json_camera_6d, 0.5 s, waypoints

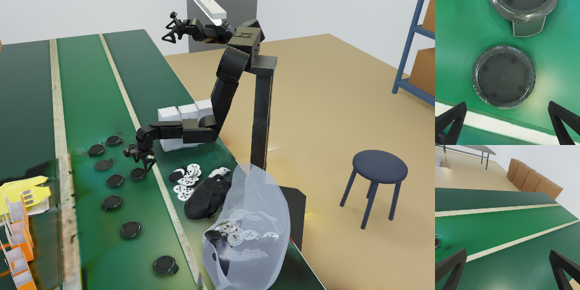R -281 -612 2089, -93 11 36, 14 -78 61, 99. L -373 101 1896, -16 88 44, -64 -43 64, 99. Base. Camera 1205, 0 -83 -56
{"right": {"position": [-0.281, -0.612, 2.089], "rotation": [-0.343, -0.615, -0.710, 0.141, -0.781, 0.608], "gripper": 0.099}, "left": {"position": [-0.373, 0.101, 1.896], "rotation": [-0.755, 0.176, -0.631, -0.635, -0.434, 0.639], "gripper": 0.099}, "base": [0.000, 0.000, 0.000]}

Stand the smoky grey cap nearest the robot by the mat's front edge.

{"right": {"position": [-0.281, -0.612, 2.089], "rotation": [-0.343, -0.615, -0.710, 0.141, -0.781, 0.608], "gripper": 0.099}, "left": {"position": [-0.377, 0.109, 1.901], "rotation": [-0.757, 0.164, -0.632, -0.630, -0.440, 0.640], "gripper": 0.099}, "base": [0.000, 0.000, 0.000]}
